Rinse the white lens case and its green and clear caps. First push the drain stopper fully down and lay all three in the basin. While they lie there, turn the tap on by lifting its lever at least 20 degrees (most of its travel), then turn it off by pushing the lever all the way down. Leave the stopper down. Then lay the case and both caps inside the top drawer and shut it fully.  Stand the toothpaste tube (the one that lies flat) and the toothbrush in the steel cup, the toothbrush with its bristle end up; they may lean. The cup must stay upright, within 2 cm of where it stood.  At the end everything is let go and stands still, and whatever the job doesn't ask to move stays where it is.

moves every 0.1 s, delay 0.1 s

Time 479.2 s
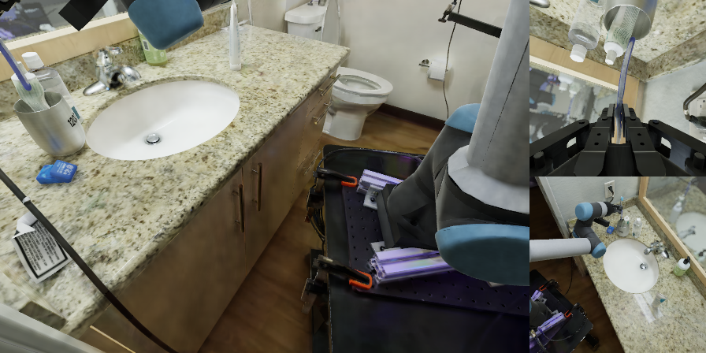C545 R406531358416552514495519402008

R503526499
R503526499
R503527499
R503527499
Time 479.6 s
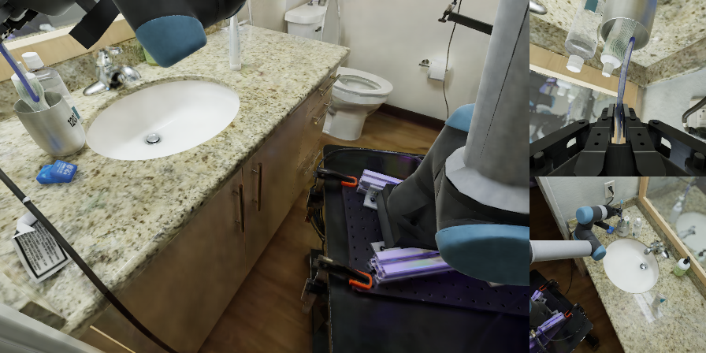C545 R406537358416552514495519402008

R503528499
R503528498
R503528498
R503527498
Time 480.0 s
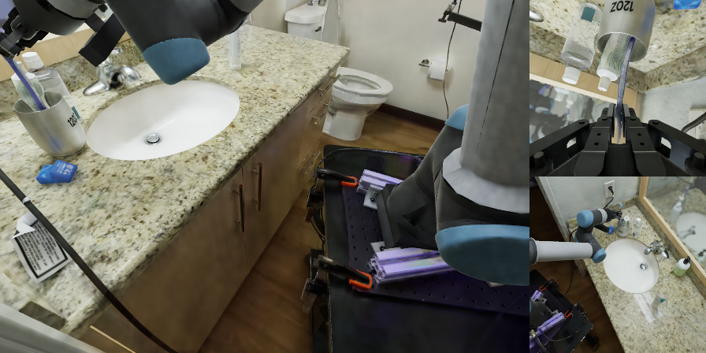C545 R406543358416552514495519402008

R504527499
R504527499
R504527499
R503527499
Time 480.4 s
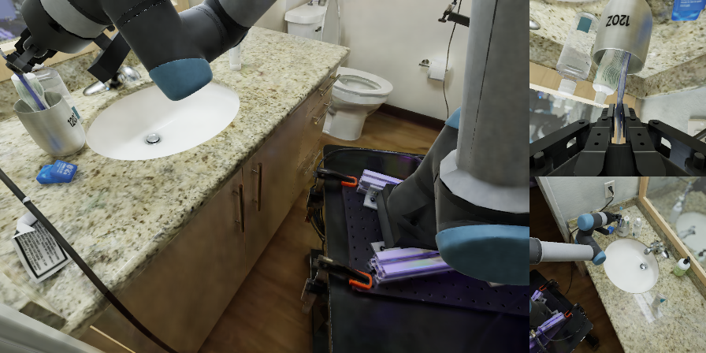C545 R407548357416552514495519402008

R503527499
R503527499
R503527499
R503522499
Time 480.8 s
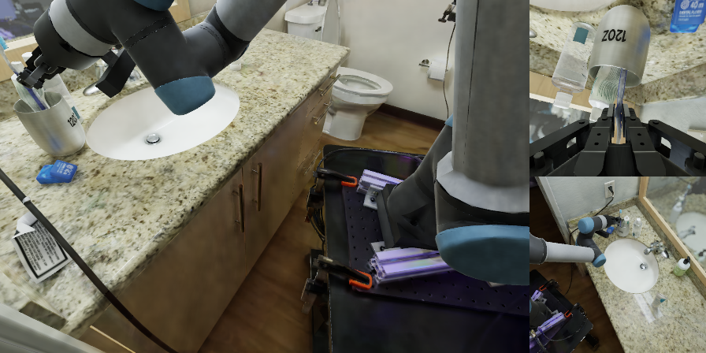C545 R407554357416552514495519402008

R503518499
R503514499
R503510499
R502508499
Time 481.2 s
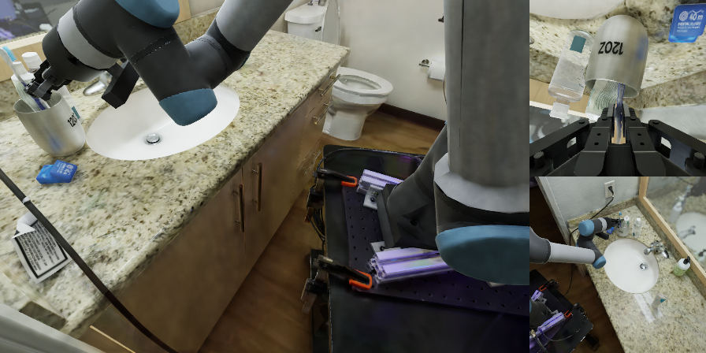C545 R407558357416552514495519402008

R502506499
R502504499
R502503499
R502503499499500500518
